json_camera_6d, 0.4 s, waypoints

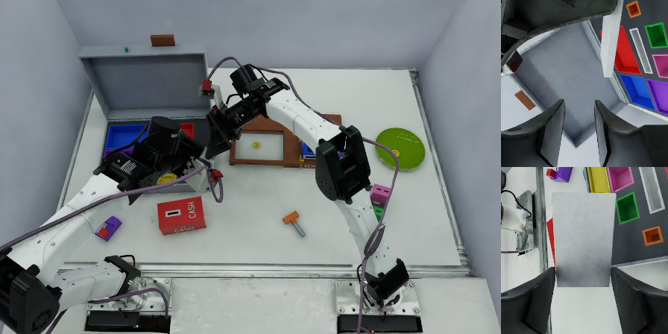R -104 -49 962, -84 47 28, 10 -37 92, 59. L -174 -68 877, 27 -27 92, -45 81 37, 31. Camera 976, 0 -49 -87
{"right": {"position": [-0.104, -0.049, 0.962], "rotation": [-0.538, -0.801, -0.262, 0.099, -0.369, 0.924], "gripper": 0.059}, "left": {"position": [-0.174, -0.068, 0.877], "rotation": [0.849, 0.520, -0.098, -0.454, 0.811, 0.370], "gripper": 0.031}}

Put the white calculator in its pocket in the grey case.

{"right": {"position": [-0.107, -0.055, 0.950], "rotation": [-0.524, -0.801, -0.289, 0.055, -0.371, 0.927], "gripper": 0.047}, "left": {"position": [-0.173, -0.056, 0.890], "rotation": [0.844, 0.525, -0.108, -0.466, 0.819, 0.334], "gripper": 0.030}}
